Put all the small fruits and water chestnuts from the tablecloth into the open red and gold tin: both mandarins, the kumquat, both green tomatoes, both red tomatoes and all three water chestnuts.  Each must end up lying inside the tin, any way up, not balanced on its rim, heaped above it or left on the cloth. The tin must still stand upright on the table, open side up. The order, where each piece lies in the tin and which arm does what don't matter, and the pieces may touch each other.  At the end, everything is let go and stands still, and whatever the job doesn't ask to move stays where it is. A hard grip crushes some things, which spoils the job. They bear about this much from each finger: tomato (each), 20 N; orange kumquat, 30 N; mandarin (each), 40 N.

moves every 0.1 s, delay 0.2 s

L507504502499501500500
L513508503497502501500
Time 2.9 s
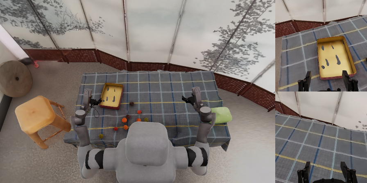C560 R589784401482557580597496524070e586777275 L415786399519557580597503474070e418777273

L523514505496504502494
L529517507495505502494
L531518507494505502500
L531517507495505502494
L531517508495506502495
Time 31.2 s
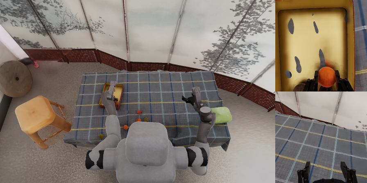C560 R589784401482557580597496524070e586777275 L441842420505594534599500484035e455770319

L501503500500500500516e493501500
L501501501500500500516e491502499
L497501500500500501512
L497501499
hold
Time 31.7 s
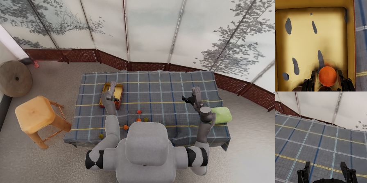C560 R589784401482557580597496524070e586777275 L442843420506594534599500484051e453770319

hold
hold
hold
L500487500
L500474500
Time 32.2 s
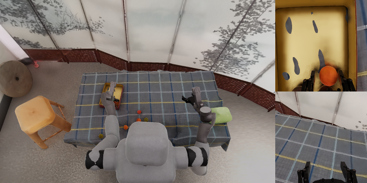C560 R589784401482557580597496524070e586777275 L442843420506594534599499484051e452771318

L504465500501503500500
L509463497502506500500
L520476492503508500500
L530490488504509499500
L532498484502509499500
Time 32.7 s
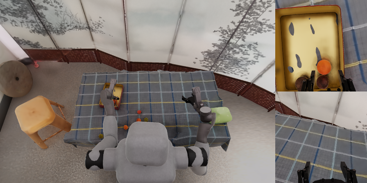C560 R589784401482557580597496524070e586777275 L447828418510593536597499476051e450773314

L533499484502509499500
L534499485503509499500
L535501484503508499500
L535501484502508499500
L535501484502509499500e501506483
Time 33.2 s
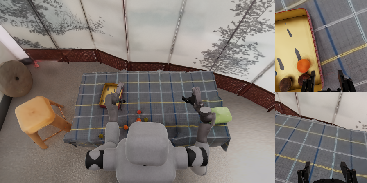C560 R589784401482557580597496524070e586777275 L462828410516591538593499463051e451777306

L534501485503509499500e499505484
L532501484503509499500
L532501484502509499500
L534500484502509499500
L536500485503509498500
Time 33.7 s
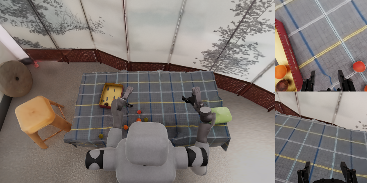C560 R589784401482557580597496524070e586777275 L479828402524589538586499448051e453780297

L522500490502505499500
L518502491501504499500e497502495
L520502492501505499500e495502495
L519504490501506500500
L511502494501503500500
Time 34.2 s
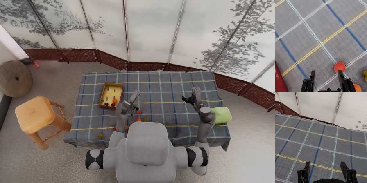C560 R589784401482557580597496524070e586777275 L490829397530587538580499440051e454780293

L509504496501502500500
L510505497
L511507495e497501499
L509506496500501499500e494501500
L504506497
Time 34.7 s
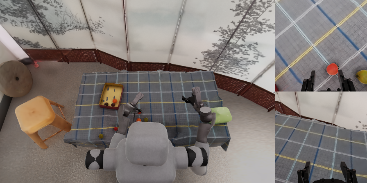C560 R589784401482557580597496524070e586777275 L496831394532587539578500437051e454781291

L504505498500502500500
L506505496
L507505497
L505503498
L503501499e496500501
